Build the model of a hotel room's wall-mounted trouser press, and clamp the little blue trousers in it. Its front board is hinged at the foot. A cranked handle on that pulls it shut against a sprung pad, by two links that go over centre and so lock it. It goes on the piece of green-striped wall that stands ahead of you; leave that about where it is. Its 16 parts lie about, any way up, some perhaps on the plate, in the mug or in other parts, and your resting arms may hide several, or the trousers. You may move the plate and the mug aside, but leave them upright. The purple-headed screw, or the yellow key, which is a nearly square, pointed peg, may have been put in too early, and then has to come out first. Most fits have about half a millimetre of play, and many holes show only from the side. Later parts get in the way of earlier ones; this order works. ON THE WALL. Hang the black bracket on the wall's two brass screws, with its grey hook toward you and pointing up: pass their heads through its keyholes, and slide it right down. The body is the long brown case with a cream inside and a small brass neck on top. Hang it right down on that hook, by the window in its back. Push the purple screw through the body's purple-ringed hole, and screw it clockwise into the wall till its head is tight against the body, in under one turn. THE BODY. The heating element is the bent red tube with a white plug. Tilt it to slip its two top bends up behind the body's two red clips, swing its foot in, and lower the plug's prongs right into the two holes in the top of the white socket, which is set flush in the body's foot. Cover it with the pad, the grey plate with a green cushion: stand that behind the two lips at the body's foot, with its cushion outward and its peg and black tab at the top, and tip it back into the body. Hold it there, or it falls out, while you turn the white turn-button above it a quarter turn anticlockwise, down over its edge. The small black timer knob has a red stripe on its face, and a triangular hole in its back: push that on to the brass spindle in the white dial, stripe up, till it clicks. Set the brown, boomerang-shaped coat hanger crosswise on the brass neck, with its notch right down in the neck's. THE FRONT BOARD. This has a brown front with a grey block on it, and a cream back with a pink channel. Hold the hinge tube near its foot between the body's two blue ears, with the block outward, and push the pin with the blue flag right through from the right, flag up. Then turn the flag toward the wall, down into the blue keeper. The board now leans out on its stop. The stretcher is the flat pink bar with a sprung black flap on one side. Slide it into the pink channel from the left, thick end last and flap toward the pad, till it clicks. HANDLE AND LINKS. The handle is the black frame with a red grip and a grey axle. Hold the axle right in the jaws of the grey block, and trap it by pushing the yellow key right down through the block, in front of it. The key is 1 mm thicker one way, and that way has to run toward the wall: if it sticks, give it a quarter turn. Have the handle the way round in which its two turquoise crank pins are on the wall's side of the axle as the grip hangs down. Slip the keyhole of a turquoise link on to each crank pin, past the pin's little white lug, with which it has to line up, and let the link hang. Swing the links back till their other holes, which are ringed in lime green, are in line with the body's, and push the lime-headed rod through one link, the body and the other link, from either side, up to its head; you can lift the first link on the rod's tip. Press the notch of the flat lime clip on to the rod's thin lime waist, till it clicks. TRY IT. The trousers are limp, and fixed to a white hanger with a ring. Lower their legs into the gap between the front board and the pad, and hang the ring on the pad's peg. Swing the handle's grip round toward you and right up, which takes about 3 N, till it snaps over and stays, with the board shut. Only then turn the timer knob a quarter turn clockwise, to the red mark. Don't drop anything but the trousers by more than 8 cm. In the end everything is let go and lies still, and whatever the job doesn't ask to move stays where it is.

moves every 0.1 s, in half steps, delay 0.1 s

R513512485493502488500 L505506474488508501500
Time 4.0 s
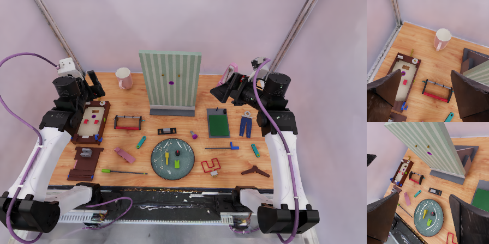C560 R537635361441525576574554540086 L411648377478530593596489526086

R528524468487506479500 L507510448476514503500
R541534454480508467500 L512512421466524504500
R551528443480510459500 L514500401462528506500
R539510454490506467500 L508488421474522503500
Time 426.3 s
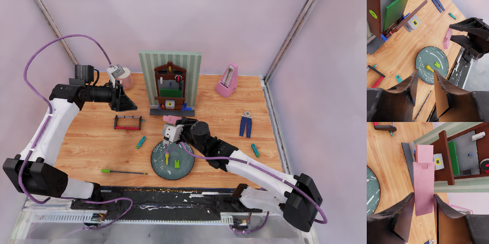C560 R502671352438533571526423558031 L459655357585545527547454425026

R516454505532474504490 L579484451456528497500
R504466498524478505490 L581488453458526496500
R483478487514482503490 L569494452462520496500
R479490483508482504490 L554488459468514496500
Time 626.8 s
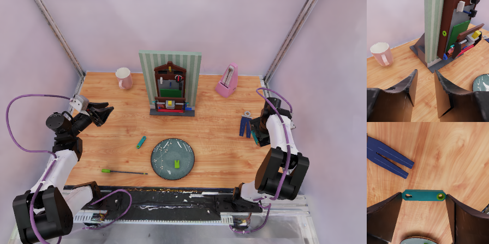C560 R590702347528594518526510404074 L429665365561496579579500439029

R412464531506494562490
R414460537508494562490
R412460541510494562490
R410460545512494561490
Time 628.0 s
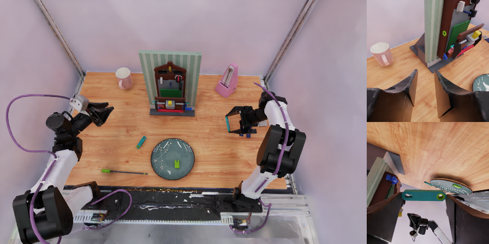C560 R558698362451585521513531406074 L429665365561496579579500439029

R391446556520492563490
R389448552518494563490
R408452539515494551490
R406456531513494549490
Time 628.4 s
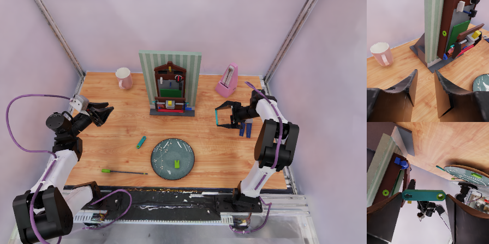C560 R544696369432569524507538408074 L429665365561496579579500439029

R407460525511494545490
R405464523510494543490
R421466519508494538490
R433464516508496532490
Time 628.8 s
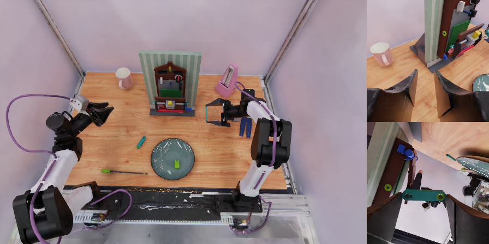C560 R532694373422557525501541409074 L429665365561496579579500439029

R445464513507496526490
R446468507507496522490
R450468501507494520490
R456470499507494518490
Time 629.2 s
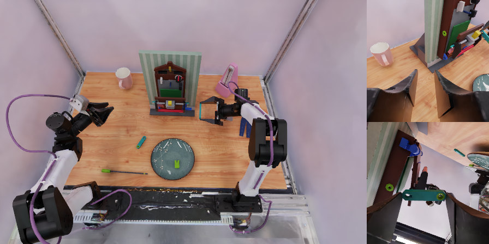C560 R525693375418551526497542409074 L429665365561496579579500439029

R466468498507494516490
R468468496509492514490
R468470494507492512490
R465472490507492512490
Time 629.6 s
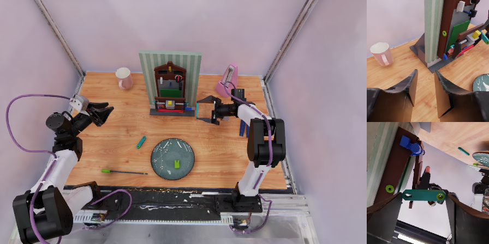C560 R522693376417549527495542410074 L429665365561496579579500439029

R465474488507492510490
R471476488507492510490
R477474491506492508490
R484472493508492508490
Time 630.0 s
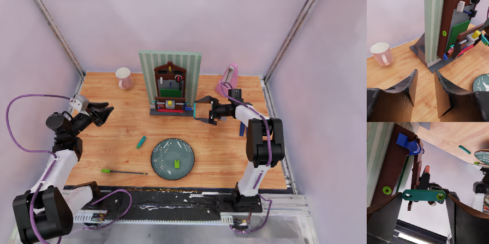C560 R519693376416548527495542409074 L429665365561496579579500439029

R485474491508492508490
R485474491508492508490
R485474491508492508490
R487474491506492508490
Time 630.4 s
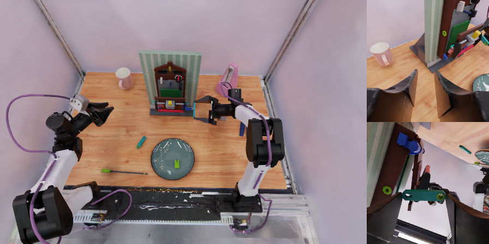C560 R518693376416547527495542409074 L429665365561496579579500439029

R489476491506494506490
R494480494504496504490
R498484496
R500486498
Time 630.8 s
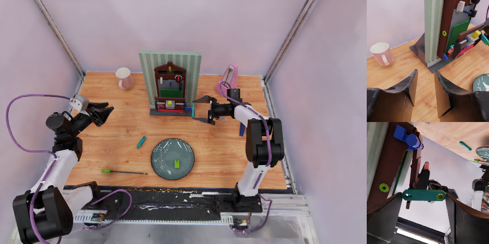C560 R517691375414545525497543410074 L429665365561496579579500439029

R500490500
R502496500
hold
hold
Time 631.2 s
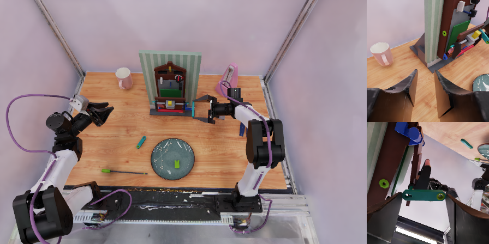C560 R517689375414544525497544410074 L429665365561496579579500439029

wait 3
R496500500
R490500501
R488498501
R484498499
R482496501498502498490
R486496503
R490498505
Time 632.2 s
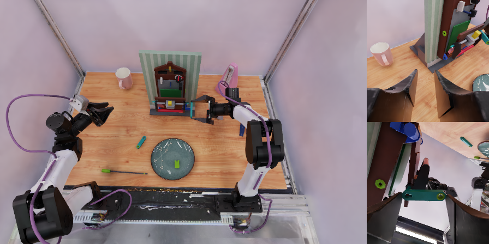C560 R514689374413544523498544410074 L429665365561496579579500439029

R496502508500506498490
R501502510502506498490
R500504508502506498490
R500506506
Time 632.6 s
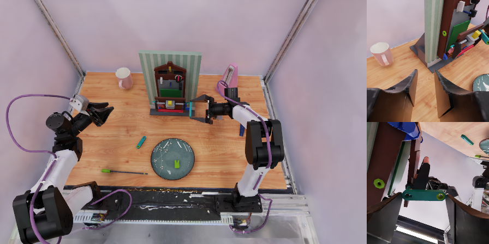C560 R514688374413543523497543410074 L429665365561496579579500439029

R500506504
R500508502
R500506502
R500504500
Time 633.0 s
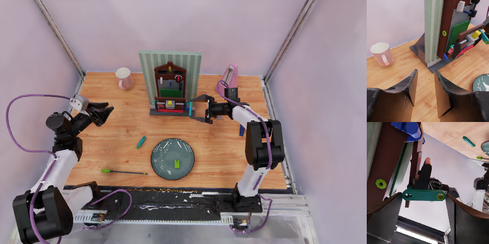C560 R514688375414544525496544410074 L429665365561496579579500439029

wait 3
R498500498
R494500498
R490500499
R490500501
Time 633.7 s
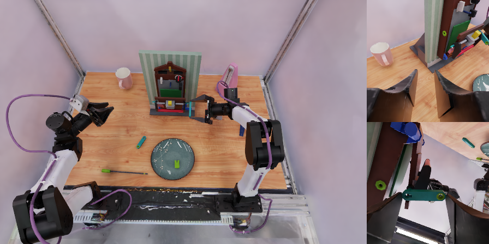C560 R513689375414545525496544410074 L429665365561496579579500439029

R490500503
R490500503
R494500502
R496500502
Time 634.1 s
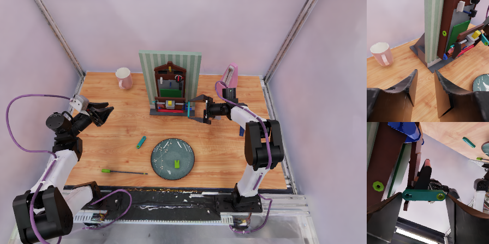C560 R511689375414544525496544410074 L429665365561496579579500439029

hold
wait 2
R496500502
R492500502
R488500503
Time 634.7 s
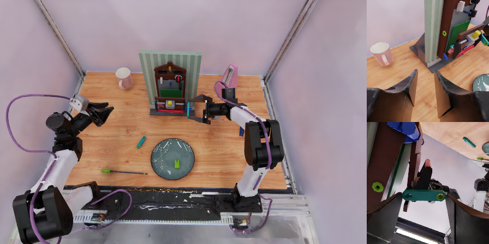C560 R511689375414544525496544410074 L429665365561496579579500439029

R486500501
R486500501
R488500503
R492500502
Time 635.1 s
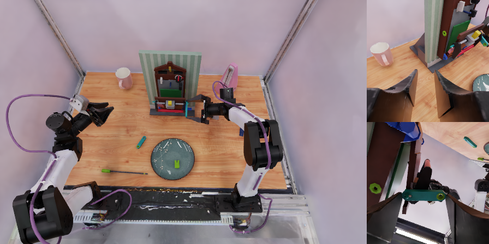C560 R509689375414545525496544410074 L429665365561496579579500439029

R496500502
hold
hold
hold
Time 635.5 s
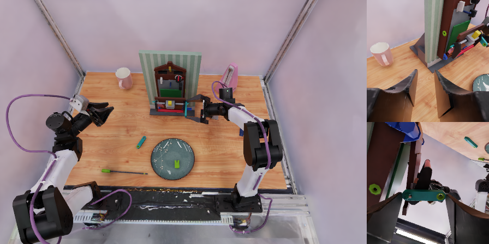C560 R508689375414545526496543410074 L429665365561496579579500439029

R498502502510500499490
R500504504522500499490
R500506504530500498490
R500504506536502498490
R501500510540502496490
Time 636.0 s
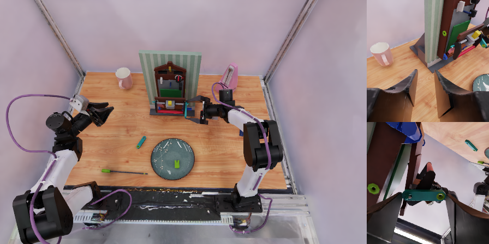C560 R508690375414543529495549413074 L429665365561496579579500439029

R501498512542502496490
R501498514544500495490
R501498514546500495490
R501498512536500496490
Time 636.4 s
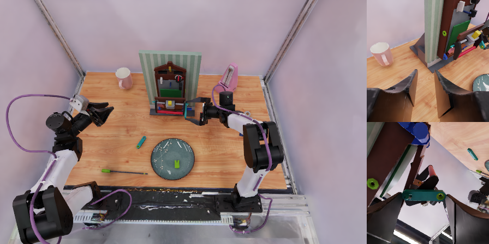C560 R508691375415539536495562422074 L429665365561496579579500439029

R501496512526500497490
R501496510516500497490
R500498508512500497490
R500498504510498497490
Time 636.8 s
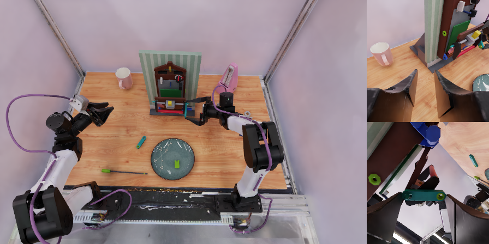C560 R508691376415536540495569428074 L429665365561496579579500439029

R500500504508498500490
R500500504506498500490
hold
hold
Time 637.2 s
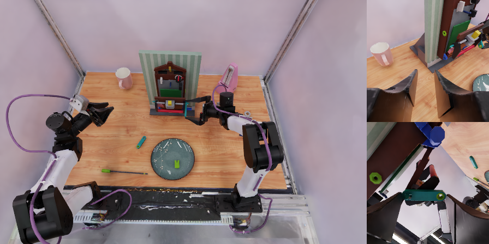C560 R508691377415535541496572430074 L429665365561496579579500439029

hold
R500502500498500500514
R500502498494500500513
R500502498494500500512
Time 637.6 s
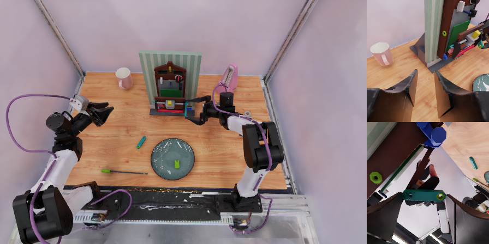C560 R508691377416535541496572431079 L429665365561496579579500439029

hold
R500502496
R500502496494500500500
hold
